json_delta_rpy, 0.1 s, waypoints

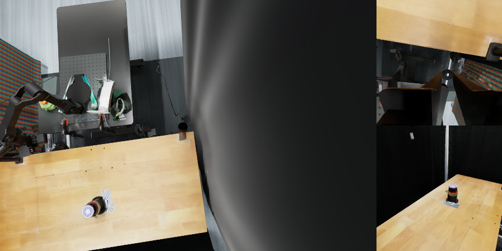R 216 -214 94, 13 -14 -98, 22 -96 17, 15. Camera 355 656 1259, -16 1 -99, 7 100 0

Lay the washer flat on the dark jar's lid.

{"arm": {"position": {"x": 119.1, "y": 41.0, "z": 35.2}, "rotation": {"roll": -0.7, "pitch": -9.5, "yaw": -0.3}, "grip": 0.00}}
